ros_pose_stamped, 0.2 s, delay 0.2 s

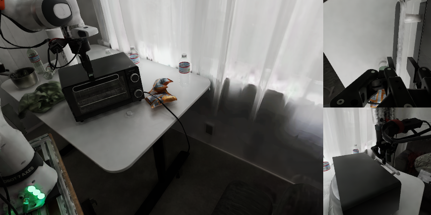R 334 238 227, -3 -17 -98, 13 98 -18, 26. Camera 174 -564 653, 41 66 -63, 81 -58 -7
pose: {position: {x: 0.3342, y: 0.2384, z: 0.2273}, orientation: {x: -0.065, y: -0.994, z: 0.088, w: 0.007}}
gripper: {position: 0.0264}

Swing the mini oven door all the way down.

pose: {position: {x: 0.3320, y: 0.2269, z: 0.2003}, orientation: {x: -0.065, y: -0.995, z: 0.069, w: 0.005}}
gripper: {position: 0.0170}
